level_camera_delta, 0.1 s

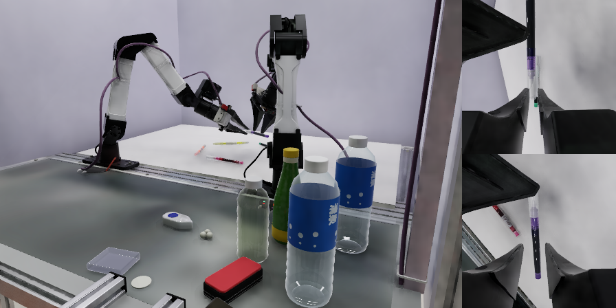R 97 216 1174, -46 86 21, 85 36 39, 31. L 52 233 1223, 89 42 -20, -46 84 -29, 14. Camera 325, 0 26 97, 100 0 0

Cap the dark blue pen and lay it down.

R542469463508518487501 L493511494478476522486
